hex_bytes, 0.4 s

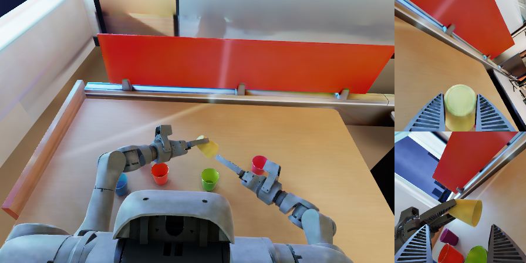R 134 797 571, -70 14 70, 50 80 33, 106. L 40 798 671, 75 38 55, 62 -71 -35, 57. Camera 959, 2 74 68, 100 -3 0

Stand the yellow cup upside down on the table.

6E88197B76DE5E04441997D871186CAE16A1BD7937
